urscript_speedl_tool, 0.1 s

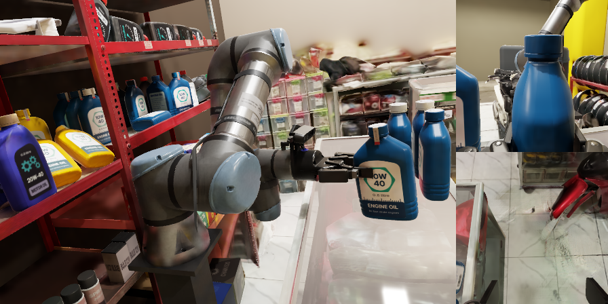R 741 -16 724, 17 89 43, 94 -2 -34, 87. L 267 274 653, 83 0 -55, -55 -2 -83, 55. Camera 391, -5 28 96, 99 16 0

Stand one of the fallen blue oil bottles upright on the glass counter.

speedl(in_tool([0.000, 0.000, 0.000, 0.00, 0.00, 0.00]), a=5) # right
rq_move(0) # right
speedl(in_tool([-0.009, 0.000, 0.000, 0.00, 0.00, 0.00]), a=5) # left
rq_move(211) # left
